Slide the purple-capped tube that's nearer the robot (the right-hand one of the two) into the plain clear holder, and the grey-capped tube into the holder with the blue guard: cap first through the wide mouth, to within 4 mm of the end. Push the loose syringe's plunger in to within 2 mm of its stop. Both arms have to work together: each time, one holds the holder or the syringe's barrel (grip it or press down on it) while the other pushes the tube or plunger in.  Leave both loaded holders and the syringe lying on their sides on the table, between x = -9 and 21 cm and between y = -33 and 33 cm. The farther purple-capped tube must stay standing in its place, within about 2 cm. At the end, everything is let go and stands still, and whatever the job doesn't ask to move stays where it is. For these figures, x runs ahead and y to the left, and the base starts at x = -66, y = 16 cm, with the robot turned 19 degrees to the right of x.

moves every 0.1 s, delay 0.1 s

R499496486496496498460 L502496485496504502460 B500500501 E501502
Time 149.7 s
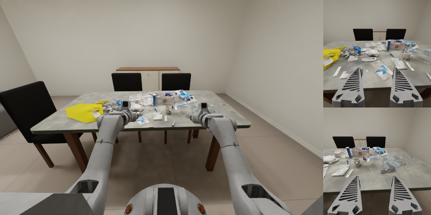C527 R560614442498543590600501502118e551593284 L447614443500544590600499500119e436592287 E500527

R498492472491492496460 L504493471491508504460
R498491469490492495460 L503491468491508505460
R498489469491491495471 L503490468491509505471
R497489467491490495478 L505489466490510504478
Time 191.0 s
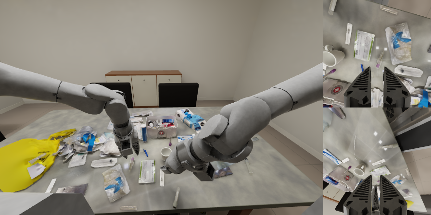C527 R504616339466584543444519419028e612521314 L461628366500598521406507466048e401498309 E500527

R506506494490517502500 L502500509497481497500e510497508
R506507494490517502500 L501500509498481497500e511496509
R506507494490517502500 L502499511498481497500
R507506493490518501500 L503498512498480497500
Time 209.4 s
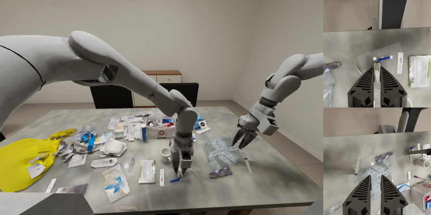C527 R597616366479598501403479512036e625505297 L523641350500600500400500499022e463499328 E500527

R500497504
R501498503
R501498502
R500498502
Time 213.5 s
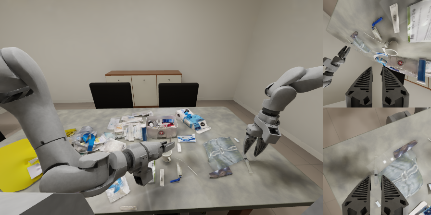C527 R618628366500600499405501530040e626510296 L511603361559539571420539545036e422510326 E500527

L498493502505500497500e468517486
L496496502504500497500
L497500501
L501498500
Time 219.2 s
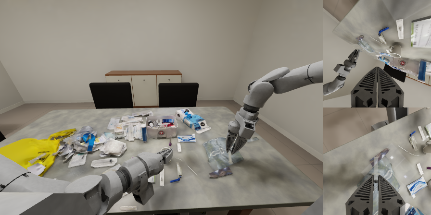C527 R586624365487599494410491543015e623508300 L513601349560533573421539548000e392532302 E500527

R477494500499503502490 L498503500e495502493
R469493500498504504490 L498503500
R463492500498504504490
R478496499498502502490
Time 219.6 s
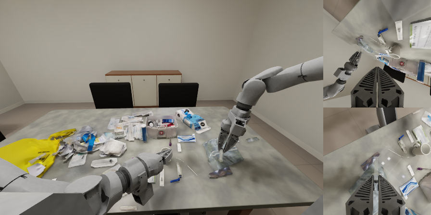C527 R575622366483598493413488548015e621507302 L512602350560534573421539547000e392533301 E500527

R477496498498502502490e497503505
R470494498497504503490e496504506
R463494497497505504490
R479498497498503502490
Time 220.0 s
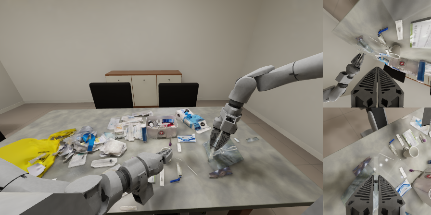C527 R564619366478597492416486553015e620507305 L512602350560534573421539547000e391533301 E500527

R478497497498503502490
R469494498497504504490
R462493498496504504490
R478497497497502502490
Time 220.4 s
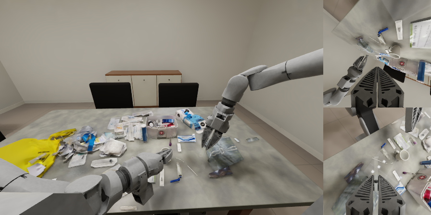C527 R554617366474596491419484557015e618506307 L512602350560534573421539547000e391533301 E500527

R478497497498502502490
R470495498497504503490
R464494498497504504490
R478497497498502502490
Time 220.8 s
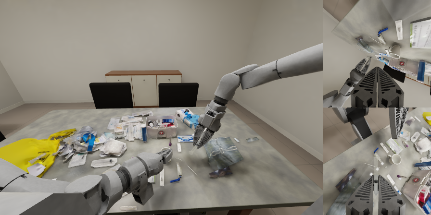C527 R543615366470595489423482561015e615506310 L512602350560534573421539547000e391533301 E500527

R480497497498502502490e496505505
R477496498497503502490e495506506
R480498496497503502490
R485499497498502502490
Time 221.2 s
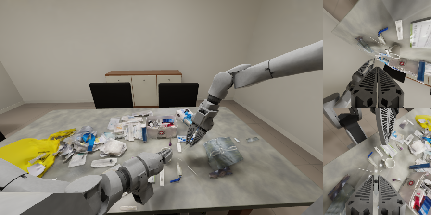C528 R534614366466593488426482565015e612506313 L512602350560534573421539547000e391533301 E500527

R486498498
R488498498498501501490
R490498498
R493499498
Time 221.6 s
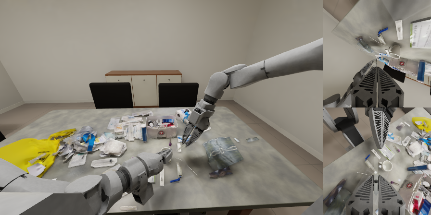C528 R529613366465593487427482566015e611507314 L512602350560534573421539547000e391533301 E500527

R493498498499501501490
R492498498
R491498498499501501490
R493499498
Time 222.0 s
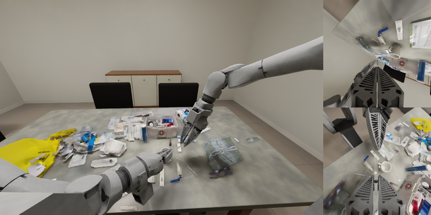C528 R527612366464592487428482567015e610507315 L512602350560534573421539547000e391533301 E500527

R496499498
R497499498
R498499498
hold
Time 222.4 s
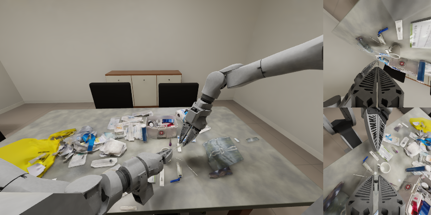C528 R526612366464592487428482567015e609506315 L512602350560534573421539547000e392533301 E500527

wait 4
L504502505
L507505510
L509508513
L510509514
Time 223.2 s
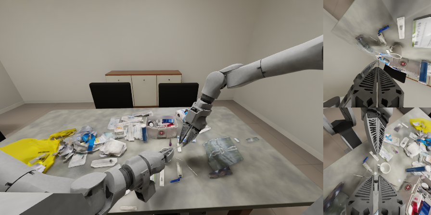C528 R526612366464592486428482567015e609506315 L514603352560534572421539547000e394533304 E500527

L511509513
L510508512
L508506509
L506505507
